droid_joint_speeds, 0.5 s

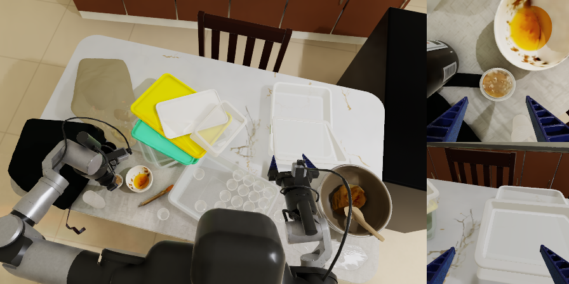R joints 9 -20 5 -135 -10 41 -82, 441 -224 173, 95 14 -28, 16 -99 3, 103. L joints -16 83 -19 -102 82 73 120, 325 412 78, 9 -10 -99, -77 -64 -1, 72. Camera 38 22 1218, 38 2 -92, 10 -99 2

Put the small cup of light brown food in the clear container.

[0.00, 0.00, 0.00, 0.00, 0.00, 0.00, 0.00, 0.00, -0.01, -0.13, -0.09, 0.09, -0.13, -0.06, 0.03, 0.34]
